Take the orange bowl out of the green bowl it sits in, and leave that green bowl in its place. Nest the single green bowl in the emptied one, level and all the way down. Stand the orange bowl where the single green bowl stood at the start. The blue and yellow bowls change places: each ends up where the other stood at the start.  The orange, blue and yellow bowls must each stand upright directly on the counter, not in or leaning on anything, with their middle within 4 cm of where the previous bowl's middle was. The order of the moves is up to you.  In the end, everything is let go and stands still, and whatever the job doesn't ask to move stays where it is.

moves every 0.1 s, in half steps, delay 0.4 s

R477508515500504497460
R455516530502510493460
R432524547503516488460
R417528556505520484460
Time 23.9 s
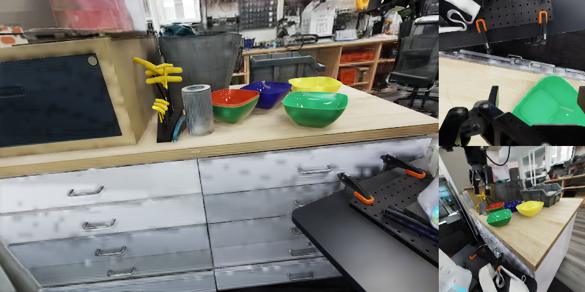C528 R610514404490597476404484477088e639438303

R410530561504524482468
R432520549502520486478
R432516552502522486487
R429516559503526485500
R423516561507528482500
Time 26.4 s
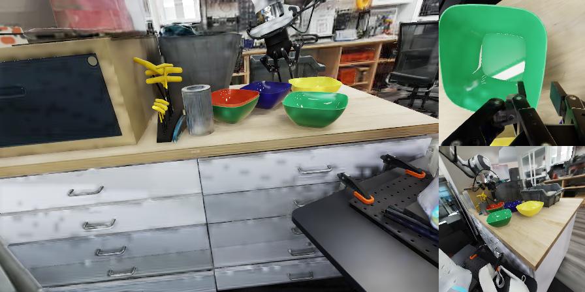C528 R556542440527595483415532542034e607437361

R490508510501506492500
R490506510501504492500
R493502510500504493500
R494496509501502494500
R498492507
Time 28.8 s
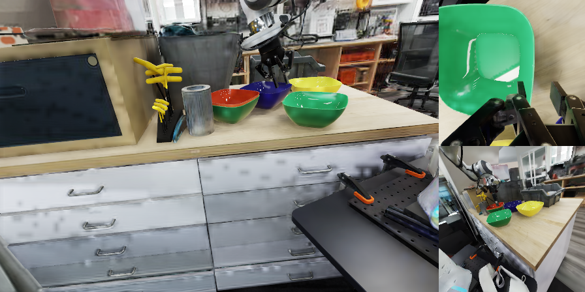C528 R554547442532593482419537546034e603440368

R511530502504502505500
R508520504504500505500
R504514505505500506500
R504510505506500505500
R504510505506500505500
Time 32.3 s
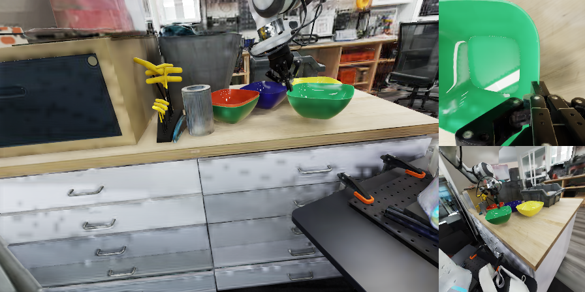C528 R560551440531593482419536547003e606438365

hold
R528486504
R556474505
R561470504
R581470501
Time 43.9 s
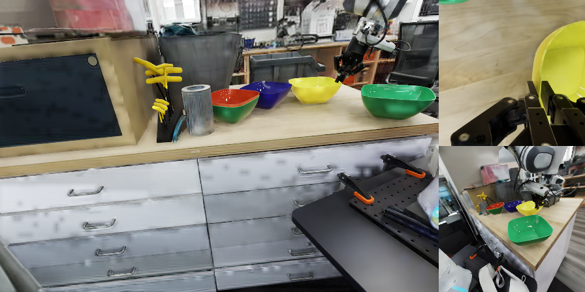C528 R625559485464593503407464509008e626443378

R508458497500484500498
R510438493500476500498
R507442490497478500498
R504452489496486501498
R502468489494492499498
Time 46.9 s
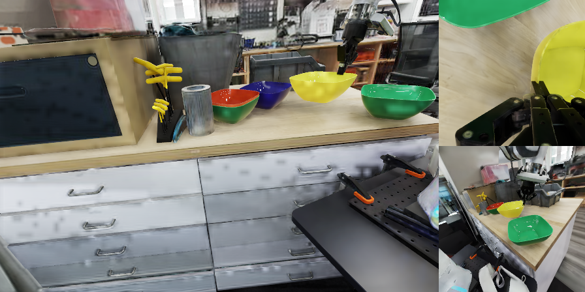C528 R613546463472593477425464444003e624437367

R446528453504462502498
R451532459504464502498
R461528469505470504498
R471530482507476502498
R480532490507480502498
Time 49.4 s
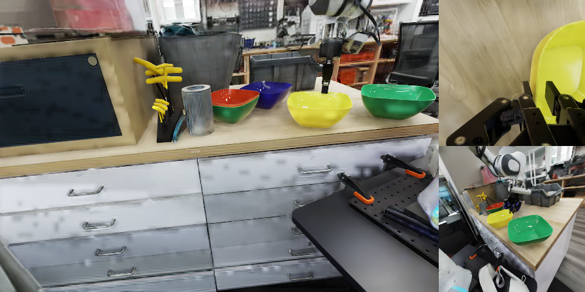C528 R594558448485593467461464415027e619437366

R502474509500500500500
R506450518
R503432528508486504500
R503420530514472505500
R498426524519460505500
R495434519521456504500
R487448515522452503500
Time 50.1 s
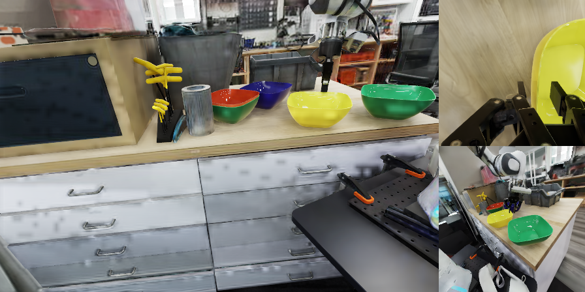C528 R594558449485594468461465415034e619437366

R482458519525452503500
R477468520527452502500
R476476518527452502500
R477482515527452502500
R477484513528452504500
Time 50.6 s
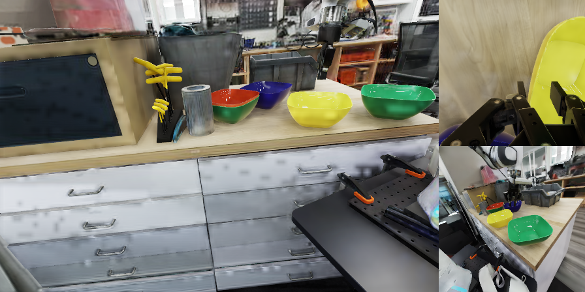C528 R593547455486596477480475405034e619435361

R477486513528452504500
R477488510528452504500
R474490509528452504500
R473490511528452504500
R470492510526452505500
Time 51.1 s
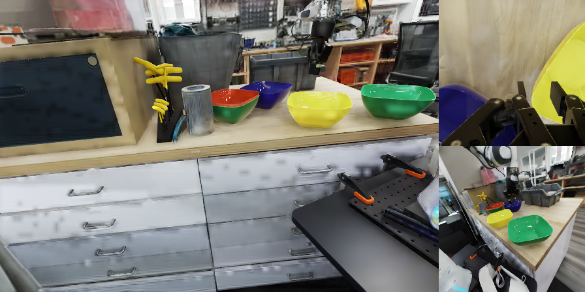C528 R586542460487599492513493401034e619434357

R467492510528452507500
R463494511526452508500
R462496509526452508500
R460498510526454508500
R460498510525458506500
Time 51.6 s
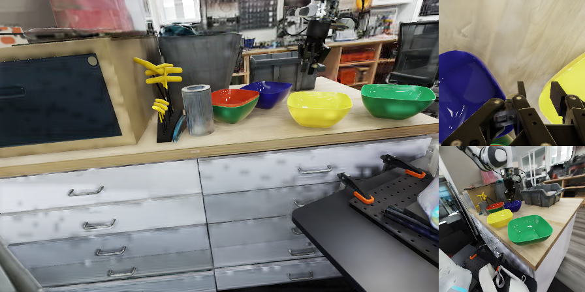C528 R582542464485599504538509408034e619433354

R468498507519466505500
R472502503515474506500
R475504504512480506500
R478506504511482504500
R478508504510484503500
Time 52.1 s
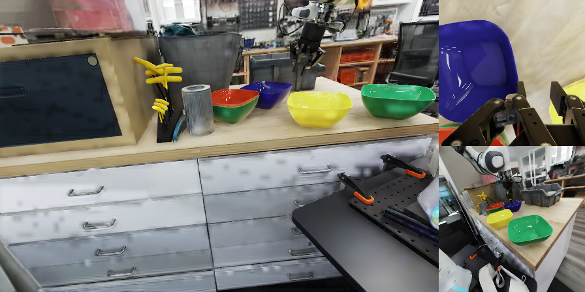C528 R575542467479596515562526426034e618433353

R478508507508484504500
R476510508508484504500
R480510507505488504500
R485508507504492502500
R488506504
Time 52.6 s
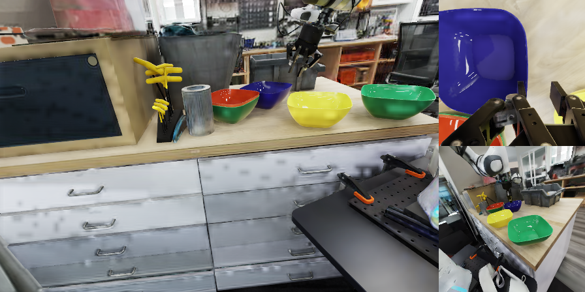C528 R572543469474594520571533438034e618433352

R490504503
R490502500
R490502500
R491502502
R494502502
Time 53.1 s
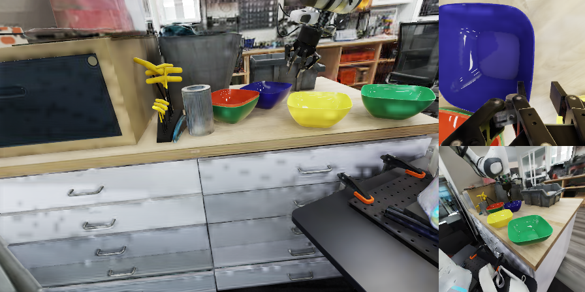C528 R570544469472594522574535443034e617433353

hold
hold
hold
hold
hold
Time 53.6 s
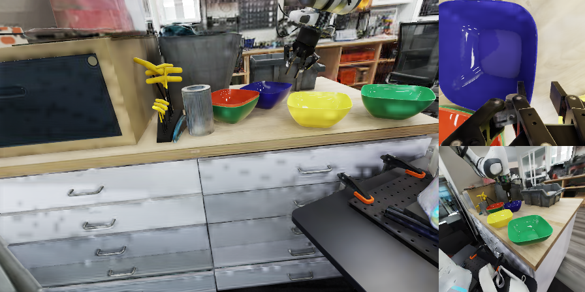C528 R569544469471593522575536444034e617433354

R494518509500502500500
R489536518500504500500
R484562522497506500500
R481578525497508500500
R483564521497508500500
R485550519498506501500
R487536515
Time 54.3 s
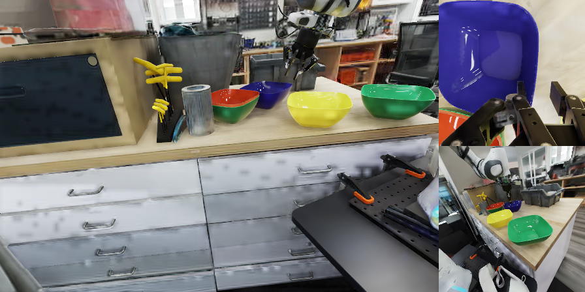C528 R568546470471593523574536444034e616434356

R494518509
R502508503
hold
R503496500
R503496500
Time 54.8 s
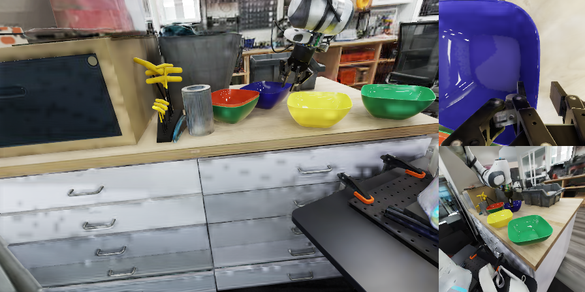C528 R566558472472593522573536441034e614436363

R503496500
R503496500500500500466
R503498500500500500466
R503498500500500500469
R503498500500500500478
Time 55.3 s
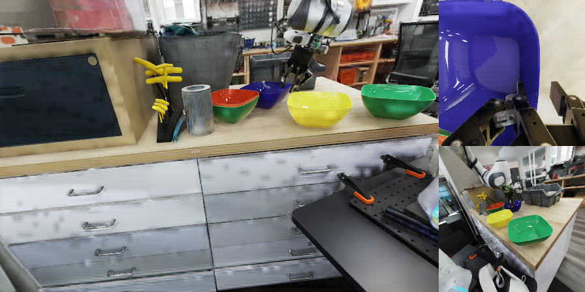C528 R566559472472593522572536441034e613437364

R503498500500500500488
hold
R502486496500504500500
R501474492500508500500
R504458482500518500497
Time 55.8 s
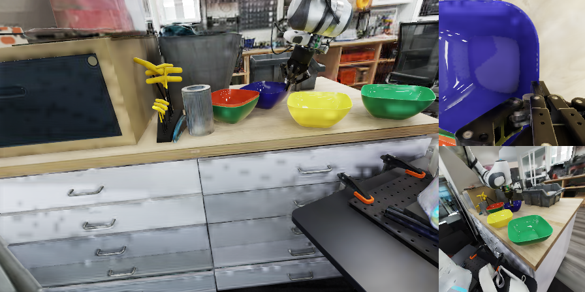C528 R566559472472593522572536441003e613437364

R508446471499526498497
R509456468499520498497
R507470467499512498497
R507484470498506497497
R506494475498504497497
R504498479498504497497
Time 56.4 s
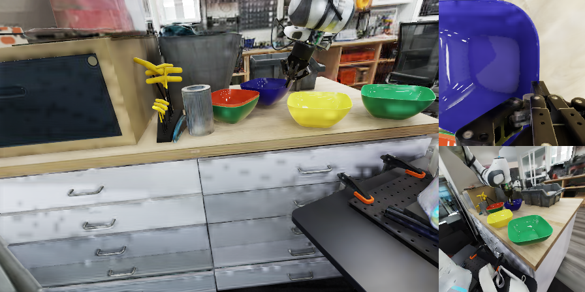C528 R567554473473593525567537436003e614436362

R504498482
R503498485
R503496490
R504496495
R503498498
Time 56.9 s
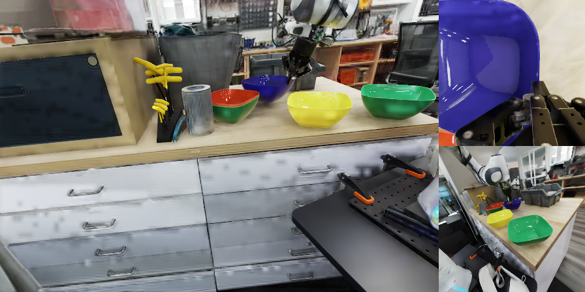C528 R567552471474593526565537434003e615434358

hold
hold
hold
hold
R512488483499514498497
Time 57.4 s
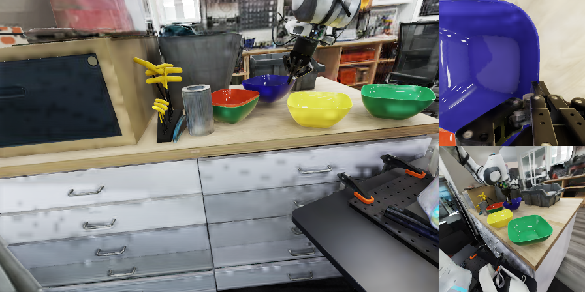C528 R567551469475593526565536433003e616434356

R527474467500530500497
R543466457500542500497
R555462453501548502497
R566466462503552500497
R577472472503552500497
R586484484503554500497
R591494491504554502497
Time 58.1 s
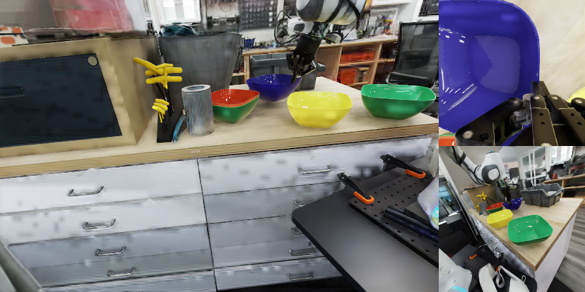C528 R571549466479594528555534424003e617433352

R593506497504552502497
R592512502506552501497
R565510506506536501497
R555518516507532500497
R546522520506530501497
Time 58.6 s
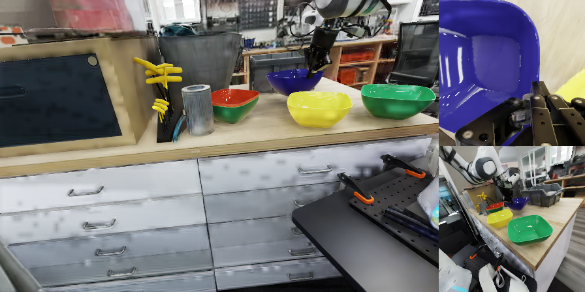C528 R586546461490594532527533410003e621431342

R544526524507528502497
R532526526507522502497
R519532528507516502497
R508534527506512501497
R499534526506510501497
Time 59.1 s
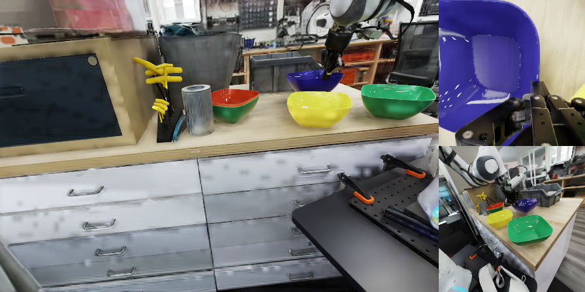C528 R600548460499594533504533406003e621431340

R497532525504508502497
R495528526505506504497
R496524528505504504497
R495524529507504502497
R495522529507504502497
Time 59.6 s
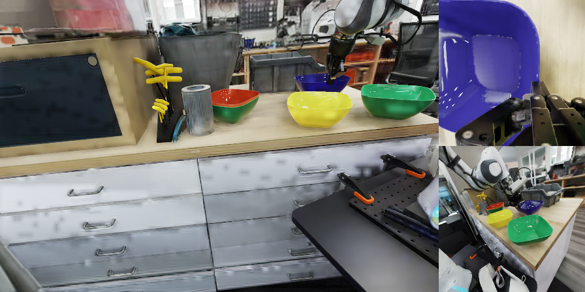C528 R604553462504594533494534406003e621431344

R493516528505502504497
R492510526
R491506524
R491504524
R491504524
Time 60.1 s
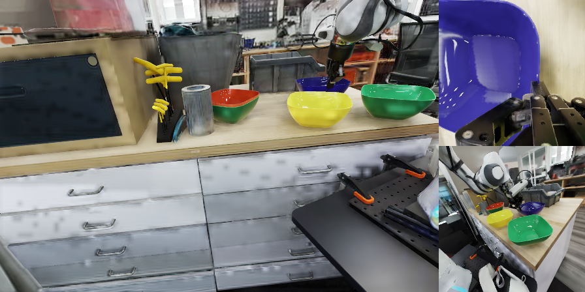C528 R605557462505594534491534406003e621432347

R491504522
R493504518501500502531
R496504511501500502531
R498502504500500500529
R499502498500500500520
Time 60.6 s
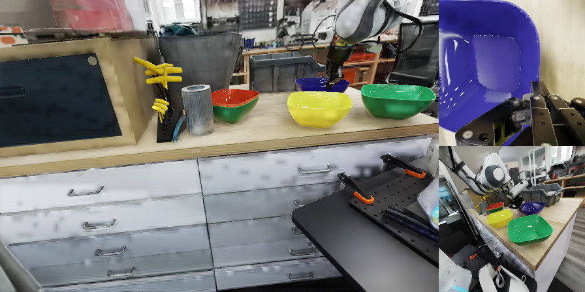C528 R605558464504594535490535407003e621432349

R501502494500500500512
R501500494
R501500494
R501500494
R501500494
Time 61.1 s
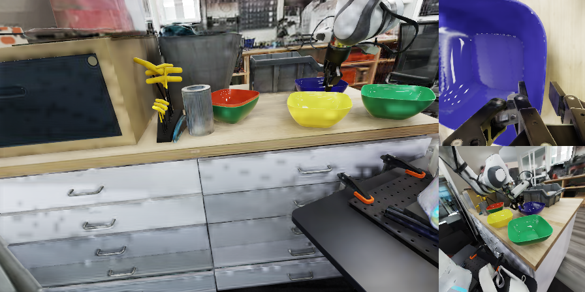C528 R604558466503593536490536407033e621432352

R501500494
R501500494
R501500494
R501500494
R502500496
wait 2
R500472490
R498448481
R497436472484506502500
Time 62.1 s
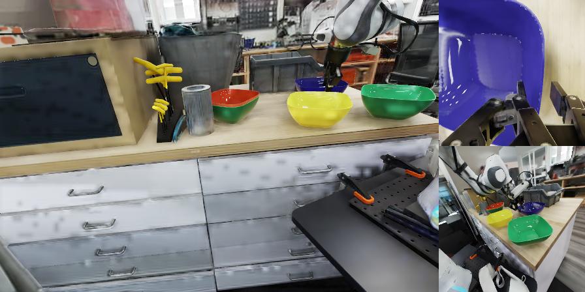C528 R604559466503593536490536407034e621432351

R494432462469510506500
R488436464456512508500
R485442474453512511500
R479454483451512512500
R475464487450512513500
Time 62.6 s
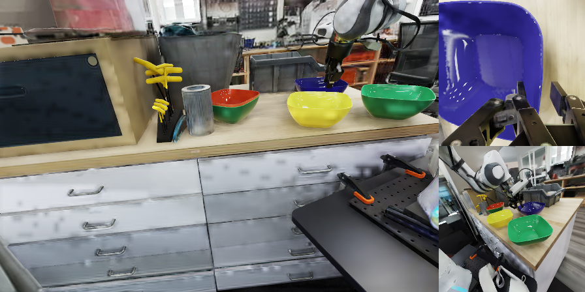C528 R604554464503594534487534407034e621432347

R467474490448512514500
R461482495448512517500
R454494500448512517500
R453500501451512515500
R458504504460510513500
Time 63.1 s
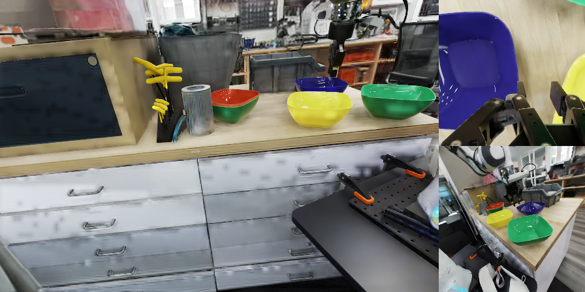C528 R603544457501600508475508404034e621431344

R462506506467508510500
R466506505472506509500
R467506503473506508500
R468504501476506508500
R468504501476506508500
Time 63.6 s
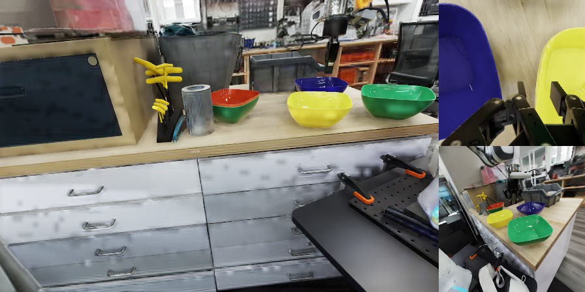C528 R598542455492598483467482407034e620433355

R473504501479504506500
R478500504484502505500
R481498505488500504500
R484494505491500504500
R486492501491500504500
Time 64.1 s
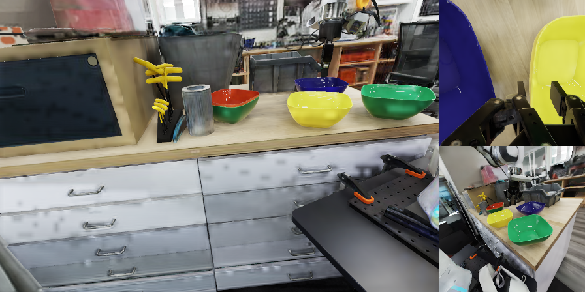C528 R594544454488595473464470412034e620435362

R486492501491500504500
R486494501492500503500
R490496503494500502500
R492500503
R497500502
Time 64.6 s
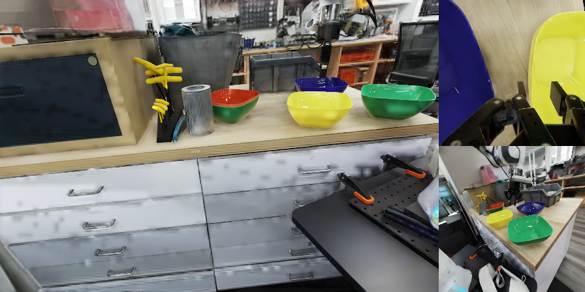C528 R593545454487594470463467413034e620436365

hold
hold
hold
hold
hold
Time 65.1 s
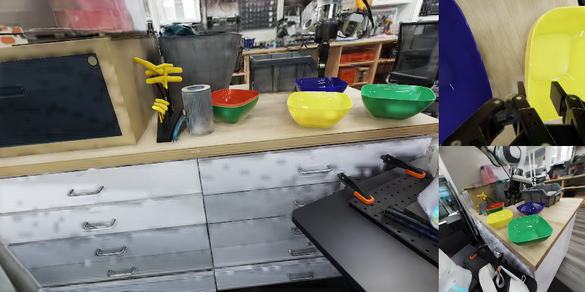C528 R592544455486593467464464414034e619437367

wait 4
R497518490
R495538484500498500500
R491566474
R488586474
R488576481
R492566486
R493554490506498501500
R496538498507498502500
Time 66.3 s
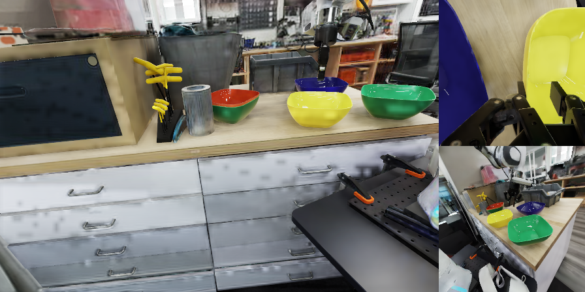C528 R591548452487593465464463415034e619438367

R498526504507498502500
R498518507507498502500
R498514507507496502500
R498514507507496502500
R498514507505496504500
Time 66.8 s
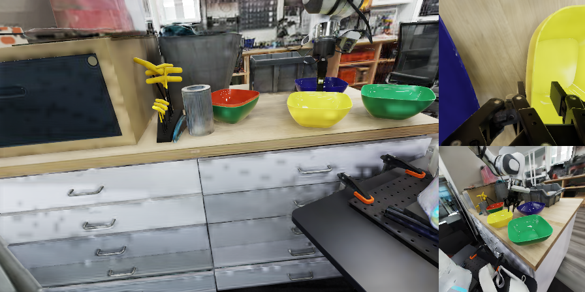C528 R590557449487593464464462415034e618438369

R499514506505496504466
R498514504504498502466
R498510501503498500468
R500506500501498502478
R500502500500500500487
hold
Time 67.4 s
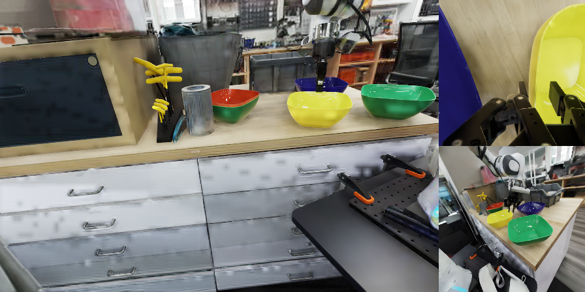C528 R590558450487593466464463414027e618438369

R504486502500508500500
R507470502500514500500
R510450507500528500497
R513430513500540500497
R512436509499534498497
R508450501499522498497
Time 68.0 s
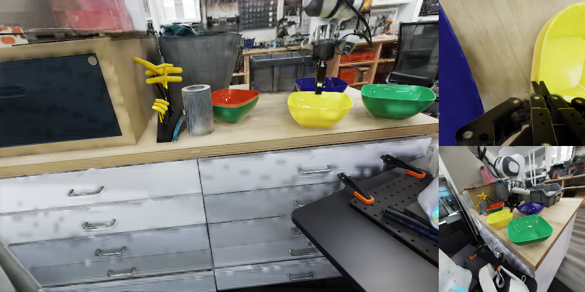C528 R590559450486593467465464414003e619438369

R505466494496512498497
R502478489493506498497
R503482488493506498497
R503482488493504498497
R503482490
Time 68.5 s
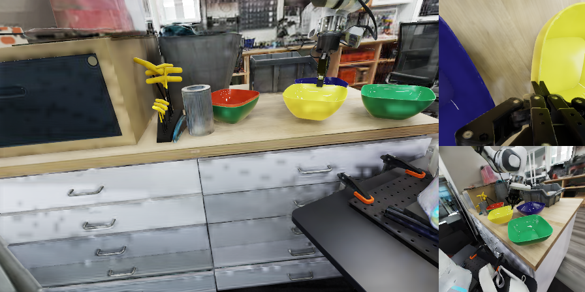C528 R591553453481594471452466419003e620437366

R501484494
R500488500
R498494501
hold
hold
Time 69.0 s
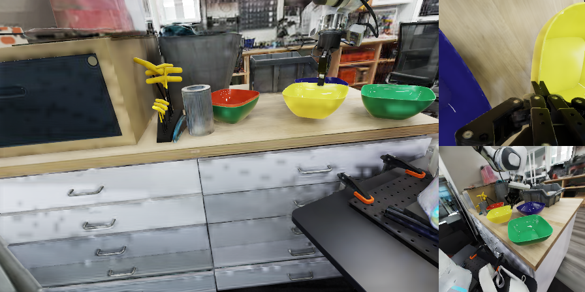C528 R591551452481593470450464421003e620437365

R501504502
R501504502
R501504502
R501504502
R501504502
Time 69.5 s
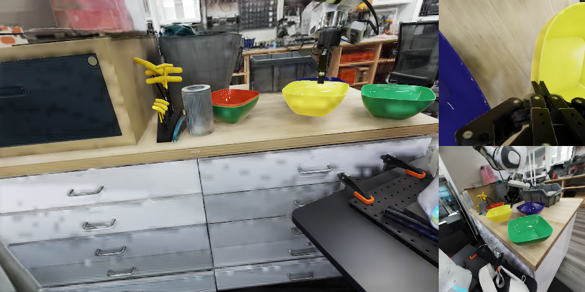C528 R591550452481593469450464421003e620436364

R501504502
R501504502
R501488512500516500497
R500472523500534500497
R497462535501546502497
R490456540501554502497
R486458541502556503497
R483460541504558502497
R479464541504558502497
R477468543506560501497
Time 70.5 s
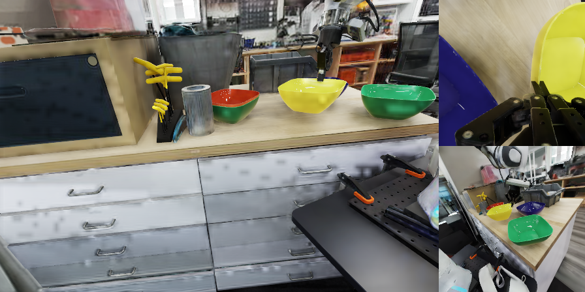C528 R591547455478593472438464430003e620436364

R474472542506560501497
R474476542506560501497
R475480539507560502497
R476484538507560502497
R478490534507560502497
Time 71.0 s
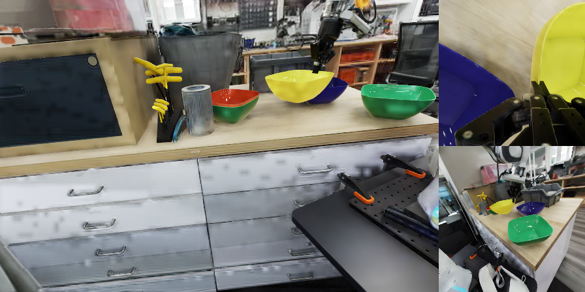C528 R589542461470593479420464453003e621436363

R479496529504560502497
R477502523504560502497
R476506521506560501497
R471516515506560501497
R466522508506560501497
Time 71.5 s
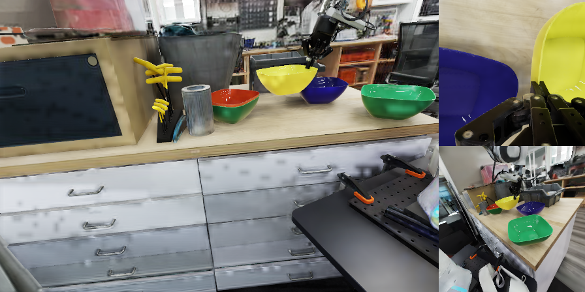C528 R584539470465594493407465487003e620435362

R460534500506560501497
R454544492507560502497
R453552488507556502497
R459554483504550502497
R469550486504542502497
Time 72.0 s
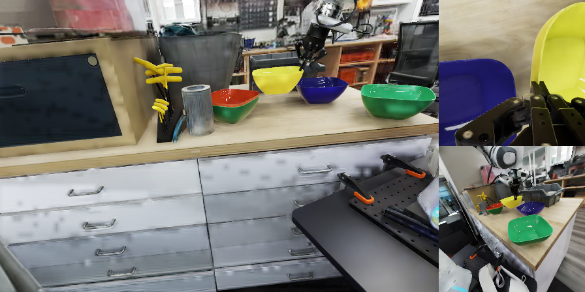C528 R579542475466594505408466521003e619435362

R481536492506530501497
R489532496506524501497
R493528498506520501497
R493526498506518501497
R493524498506516501497
